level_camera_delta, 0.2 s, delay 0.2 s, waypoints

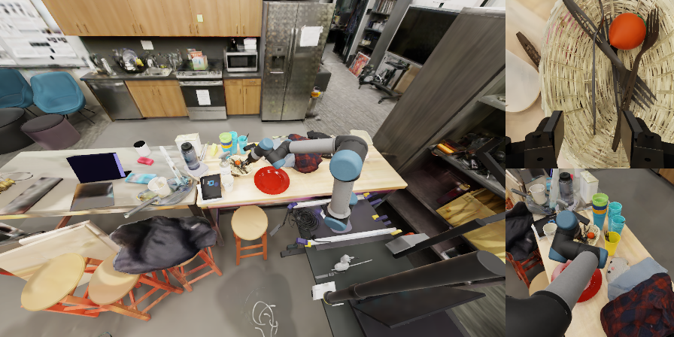R -50 864 798, -47 86 21, 70 22 68, 41. Camera 980, 0 75 66, 100 0 0

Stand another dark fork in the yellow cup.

R498516503497500501501
